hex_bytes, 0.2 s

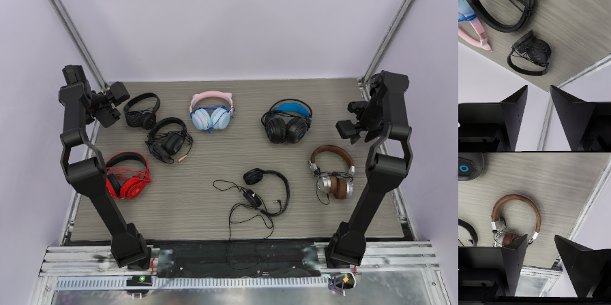R 423 821 524, 0 99 -12, 99 2 16, 45. L -429 799 674, 12 81 58, -86 37 -34, 38. Camera 960, -2 86 51, 100 2 0

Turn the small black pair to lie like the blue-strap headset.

8008008008008008007A09925F265077F7C67098FA
